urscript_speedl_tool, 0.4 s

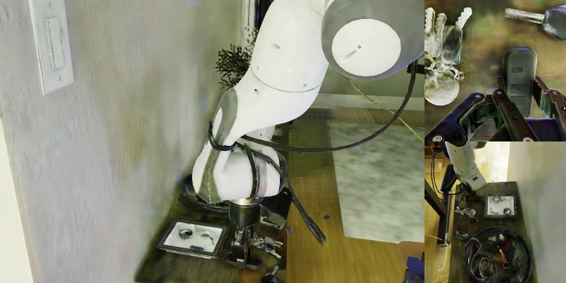R 76 603 790, 0 100 -1, -31 0 -95, 36. Camera 622, 0 36 93, 100 0 0

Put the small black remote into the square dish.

speedl(in_tool([-0.066, -0.017, -0.104, -0.01, 0.00, -0.24]), a=5)
rq_move(255)
